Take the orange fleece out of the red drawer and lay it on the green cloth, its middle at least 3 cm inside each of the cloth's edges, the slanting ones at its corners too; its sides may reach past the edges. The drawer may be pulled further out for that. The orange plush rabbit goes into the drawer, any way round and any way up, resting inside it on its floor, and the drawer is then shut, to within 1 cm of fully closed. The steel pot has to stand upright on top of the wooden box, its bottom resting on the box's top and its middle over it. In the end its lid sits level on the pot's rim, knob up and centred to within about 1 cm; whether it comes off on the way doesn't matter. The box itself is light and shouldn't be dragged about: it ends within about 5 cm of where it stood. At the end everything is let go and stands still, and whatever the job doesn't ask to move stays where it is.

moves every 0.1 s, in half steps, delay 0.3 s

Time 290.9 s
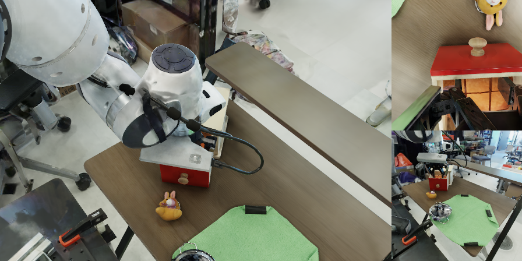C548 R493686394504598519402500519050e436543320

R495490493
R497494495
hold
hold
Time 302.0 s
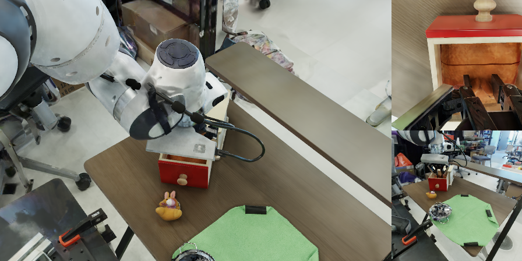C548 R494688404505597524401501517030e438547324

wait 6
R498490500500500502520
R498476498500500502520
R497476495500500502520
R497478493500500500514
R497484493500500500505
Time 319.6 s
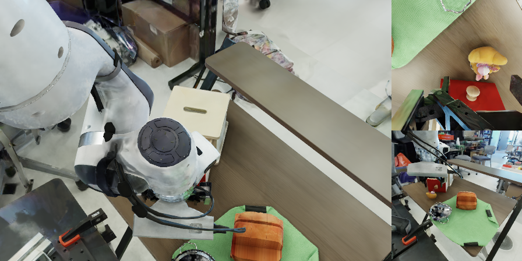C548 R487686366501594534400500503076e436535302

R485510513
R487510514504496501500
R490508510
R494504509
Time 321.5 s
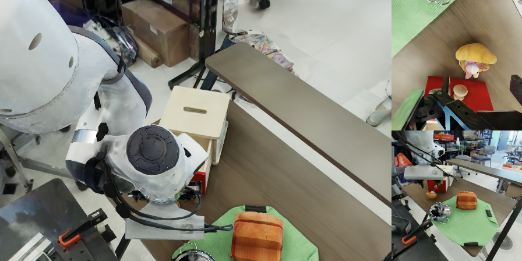C548 R483688368500593537400500499076e439537301

R499538516
R500552520500498500500
R500546518
R500542518
R503536517
R503530517
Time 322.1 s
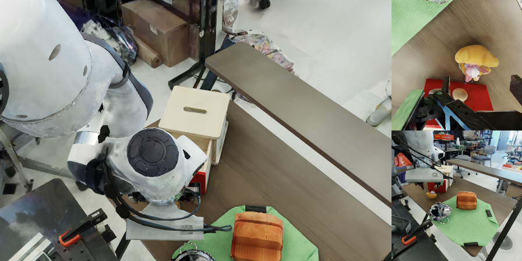C548 R483692370500593537400500499076e443540302

R503526515
R504522513
R502520511
R502520511
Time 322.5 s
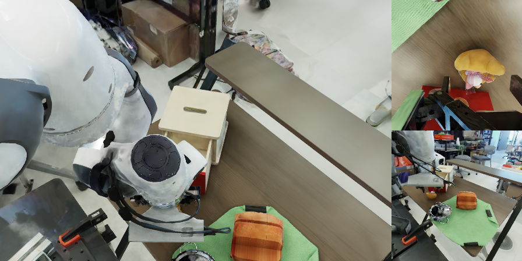C548 R483697372499593537400500499076e449545303

R502520511500498498500
R500516508
R501510506
R501506504
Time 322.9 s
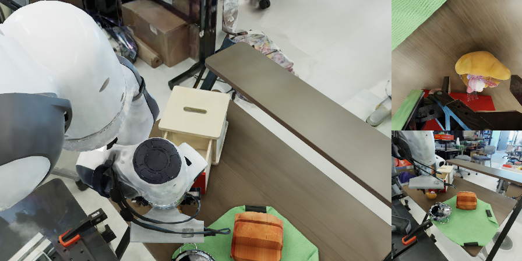C548 R483700373499593537400500499076e451548304

hold
hold
hold
hold
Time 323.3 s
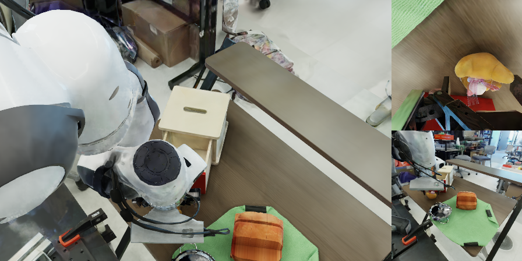C548 R483702374499593537400500498076e453549304

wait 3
R500500500500498500460
R500500500500498500460
R500500498500498500460
R500500498500500500460
R498500498500500502460
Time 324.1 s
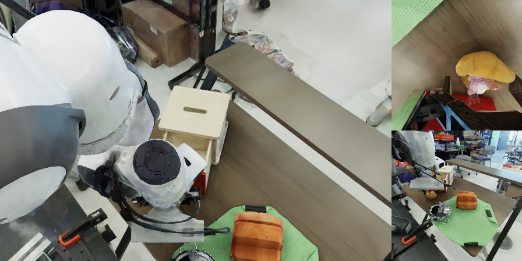C548 R483702374500593537400500498068e453550304

R498500498500500502460
R498500500500500502465
R498500500500500502467
R498500500500500502468
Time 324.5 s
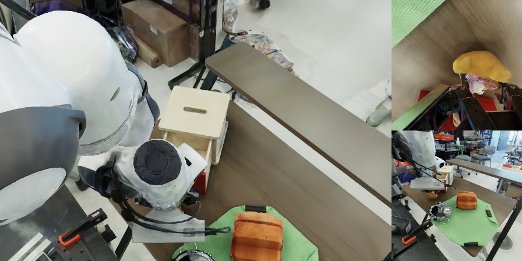C548 R483702374500593537400501497034e453550304

R498500500500502502468
hold
hold
hold
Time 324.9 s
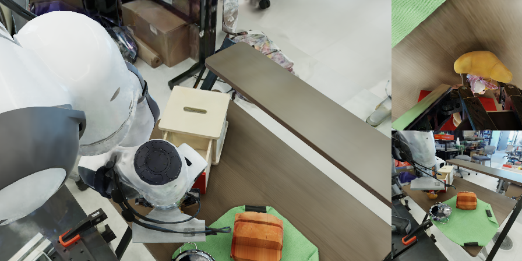C548 R483702374500593537400501497032e453550304

hold
hold
hold
hold
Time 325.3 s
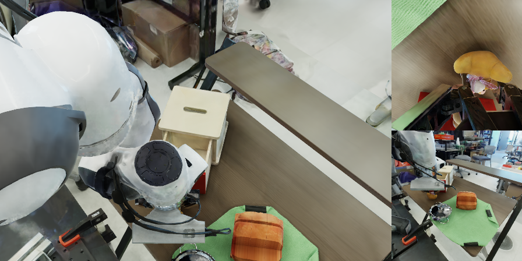C548 R483702374499593537400500498032e453550304

hold
hold
hold
hold
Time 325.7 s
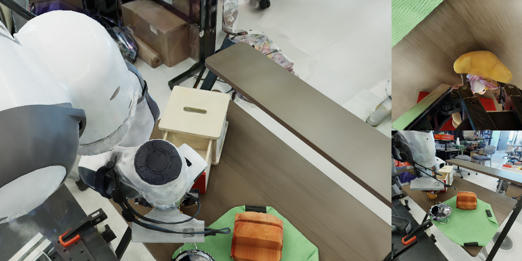C548 R483702374499593537400500498032e452549305

hold
R483464472490504500490
R464430446479508502490
R468396455471508500490
R471390472476506499490
R477370493476508497490
R479402494482508498490
R493410503475510501490
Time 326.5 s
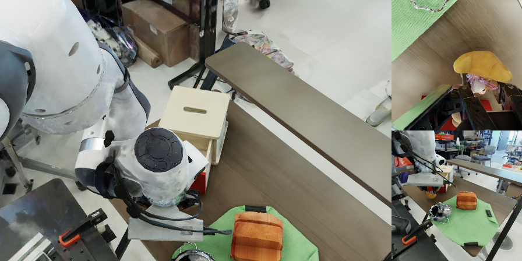C548 R482696370498596529400498501032e441542310

R498442498479508502490
R513432517473510501490
R526446544471512502490
R535458568469512502490
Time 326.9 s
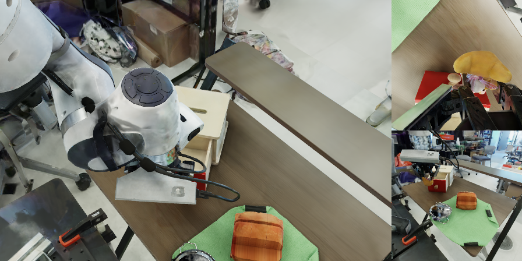C548 R480679372499598519400498505032e423531309

R544472584469512502490
R538496567476508499490
R543518572476506499490
R546532576475506501490
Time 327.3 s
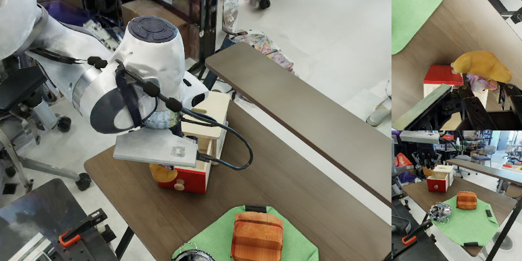C548 R482668377498600505401498511032e419530308

R552536590473506503490
R546536576477504502490
R540556565482502500490
R535576552482502500490
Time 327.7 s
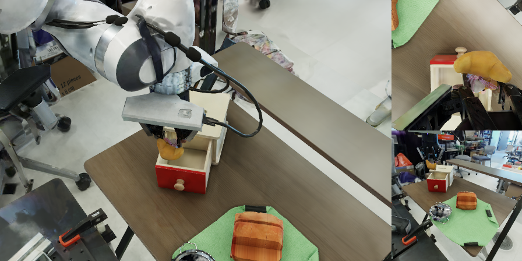C548 R486664386498600494401499516031e421533315

R526588534486500499490
R518592522490498500490
R512596513494498501490
R510592510
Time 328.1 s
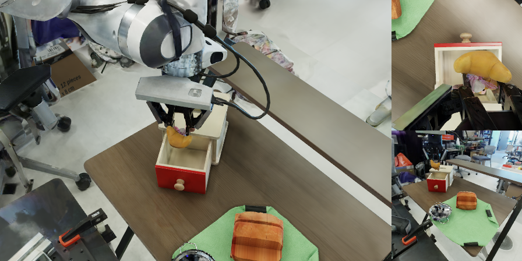C548 R490668395497599486402500519031e425540325

R510584512
R510578512
R509570514
R507564514
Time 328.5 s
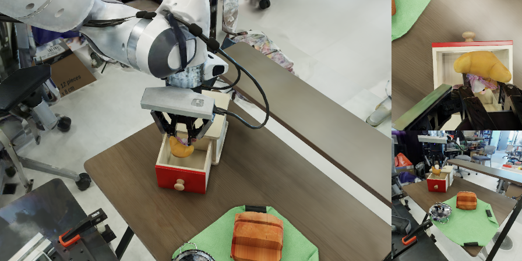C548 R490677395496598482402500520031e428546331

R507558514
R507554514
R507552514
R506552513
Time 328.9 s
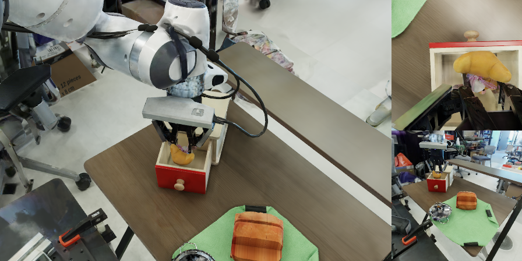C548 R491683395496598481402500520031e429549333

R506554513
R506548513
R506544513
R506538513
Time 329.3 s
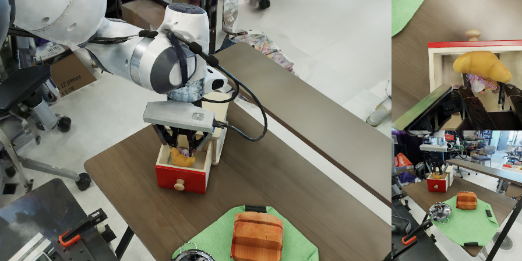C548 R491686395497598481402501520031e430550334

R504534513
R504534513
R504534513
R502532511
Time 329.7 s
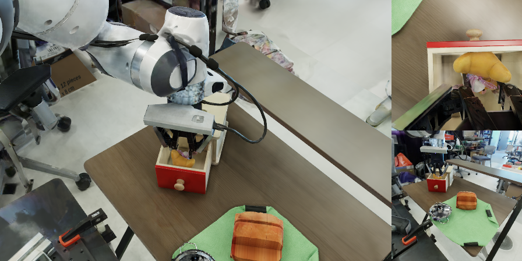C548 R491687395497598481402501519031e430551335

R502524511
R501512506
R501502504
R500494502
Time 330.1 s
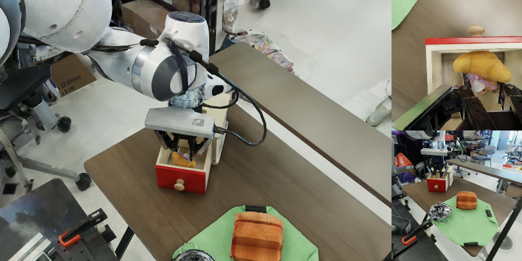C548 R491691395497598482402501519031e431552336

R498492502
R496494499
R495494497
R495496495
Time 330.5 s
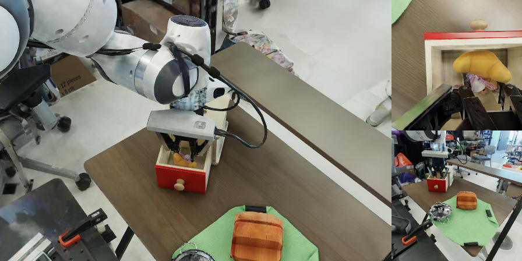C548 R492692397497598483402500519031e433554337

R497496495
R497496495
R497496495
R497496495
R497496495500500500514
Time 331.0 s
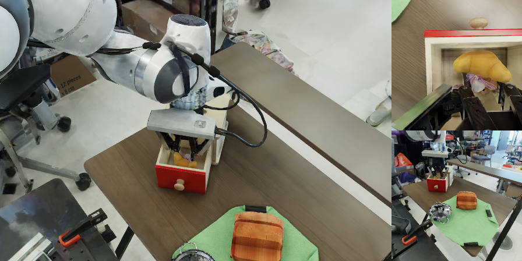C548 R492692397497598483402500519031e433554337

R495496495500500500508
R495496495500500500508
R495498495
R497500495
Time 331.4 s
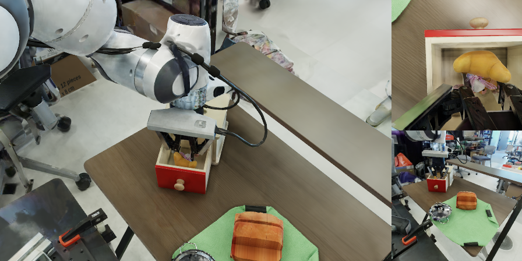C548 R492692397497598483402500518033e433554336

hold
hold
hold
hold
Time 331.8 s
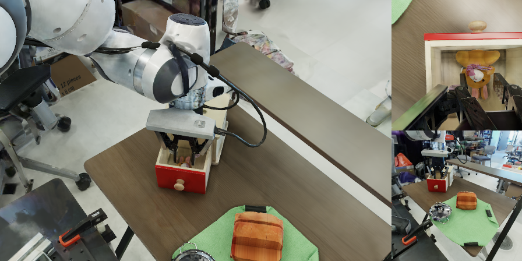C548 R491691396497598483402500519038e432553336

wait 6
R500468500517502497500
R500436498532504492500
R495414485547504491500
R488400467553506490500
R476420436555506491500
R468444414555506491500
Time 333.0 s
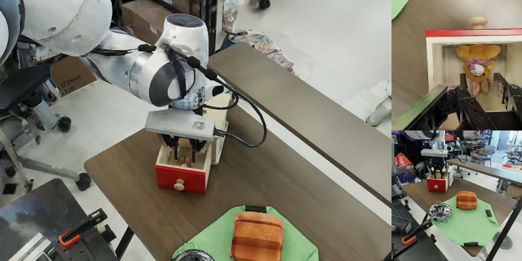C548 R492689398500600492402501519038e431550333

R468470424536502493500
R470486423534502492500
R479490451524500493500
R483494460526500493500
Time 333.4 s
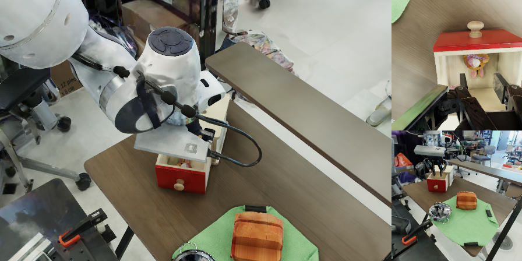C548 R491679391504598520403500523038e429538319

R489494461524500493500
R494520470522500494500
R500548478515500495500
R505560493513500498500
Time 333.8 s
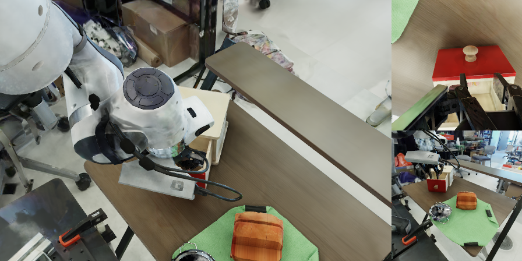C548 R487679382508594533403500524038e431535309

R515556540510502502500
R524540582510502502500
R530520604508502502500
R537506620508502500500
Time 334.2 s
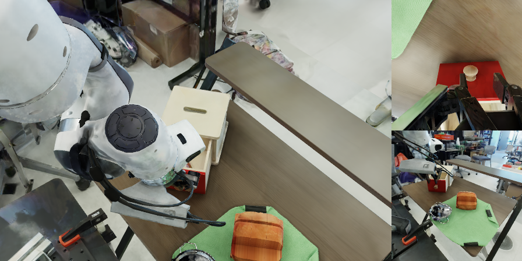C548 R485685375511592538403502524038e440538303

R537498622506504499500
R534496617508504502500
R530496594507504504500
R529498581505502505500
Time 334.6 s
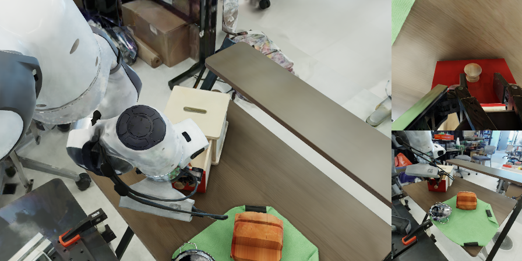C548 R488689383511592539403502523038e445543308

R529502569505502505500
R528502567505502505500
R522504564505502505500
R519504559503502505500
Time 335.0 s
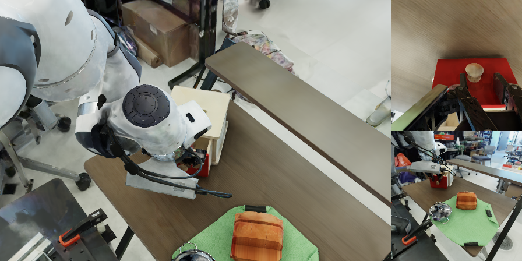C548 R490688394512591539403503523038e442545316

R518506553503502505500
R517506550503502505500
R515504548503502505500
R515506548503502505500
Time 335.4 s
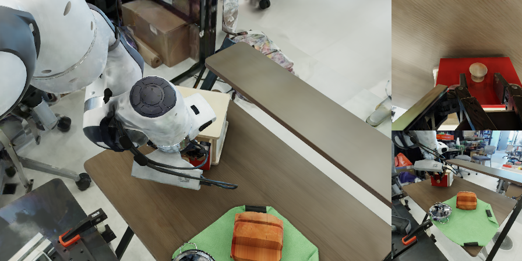C548 R492688399512591540403503524038e440546320

R514506544503500505500
R513506539503500505500
R512506533503500505500
R511506529503502507500
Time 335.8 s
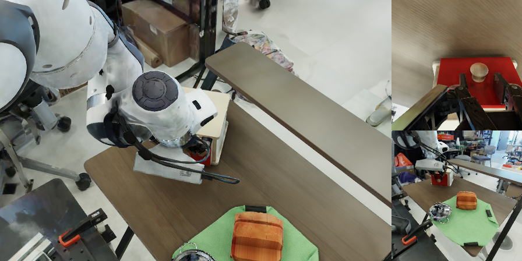C548 R493688402512591540403503524038e439547322

R509506526503502507500
R509504526503502505500
R507504524
R505504517
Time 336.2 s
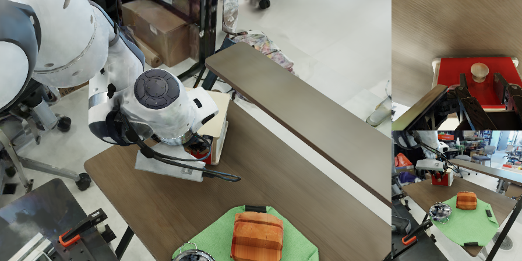C548 R493688403512591540403502524038e440547323

R502504509
hold
hold
hold
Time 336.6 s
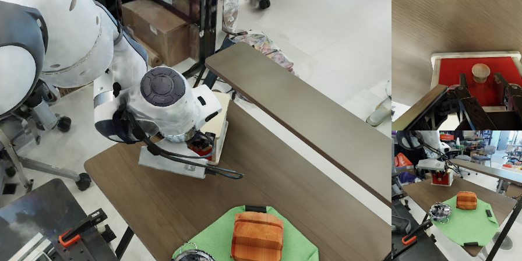C548 R494688406511591541403500525038e440548324

R500496500
R500496500
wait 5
R494492468494492501533
R490486439488484500533
R483482411482480500531
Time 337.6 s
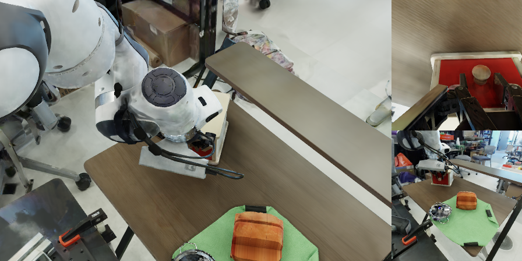C548 R494689407511591541403500525038e441549324

R478482414484482501521
R476484406482482500512
R477488400480480500500
R481492388478478500500
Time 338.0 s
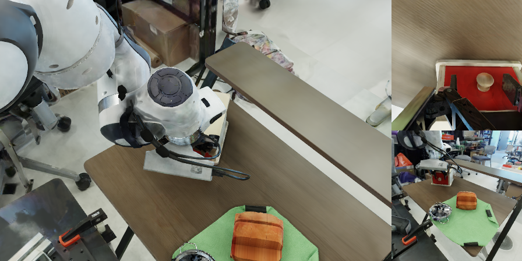C548 R495688401508592537402501518064e439547323

R482494407482482500500
R482494405484482501500
R483494403482478500500
R484494395479476502500
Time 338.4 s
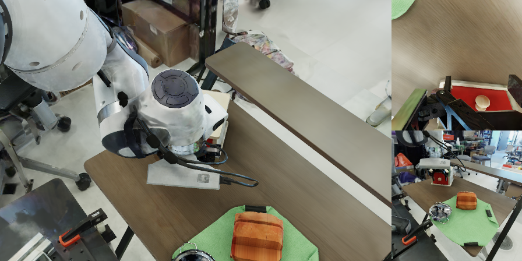C548 R495688389505596529400503509072e435542320

R485494411484478501500
R485492411484478501500
R484494407484476501500
R483494401482474500500
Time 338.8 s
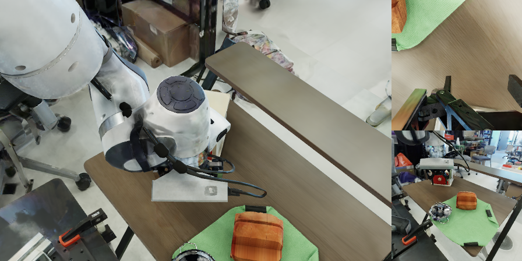C548 R495688376503598520400503500072e433540317

R482494415485478501500
R482492425487480502500
R482492435489480502500
R483492442490482500500
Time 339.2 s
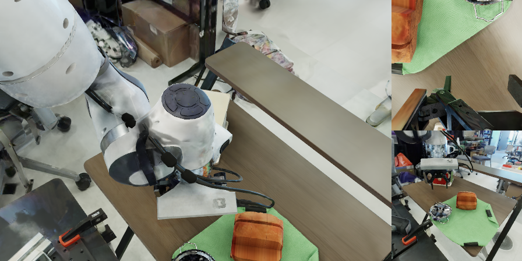C548 R496688363501599512400503491072e432537314

R483492450492484500500
R484492458494486501500
R483492464494486501500
R484492468496488501500
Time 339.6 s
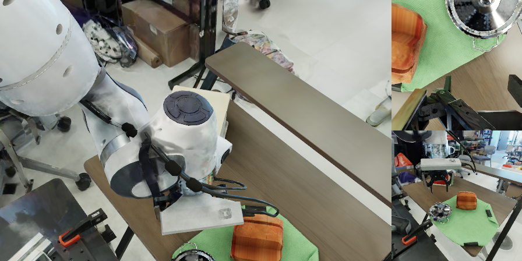C548 R496688354501600505401502484072e431536312

R485492471496488501500
R485494473498490502500
R485494473498490502500
R484494476498490502500
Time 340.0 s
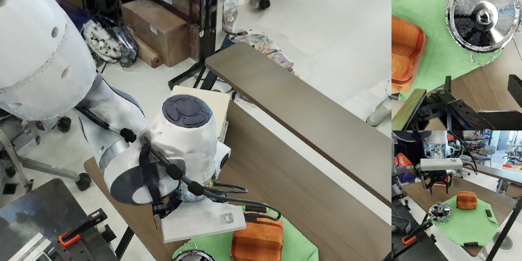C548 R496688350501600502402501480072e430535311

R485492483498492502500
R486492489500492502500
R485492493500494502500
R485492495502494502500
